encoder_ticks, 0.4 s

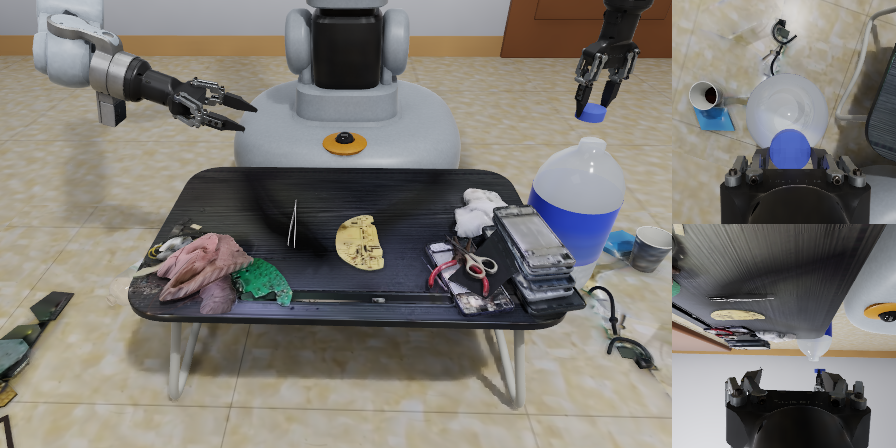R joints -39 25 -26 83 -131 -21 63, 390 -161 405, 8 95 -31, -100 9 0, 74. L joints 95 39 -9 -112 -150 26 -16, 289 448 381, 0 0 -100, 31 -95 0, 48. Camera 1103 11 716, -80 -3 -59, -3 100 -1
1609,2336,1749,2994,563,1815,2762,74,3129,2494,1942,770,345,2348,1870,48

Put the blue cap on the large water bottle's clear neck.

1609,2336,1749,2994,563,1815,2762,75,3262,2484,1839,848,330,2349,1856,35
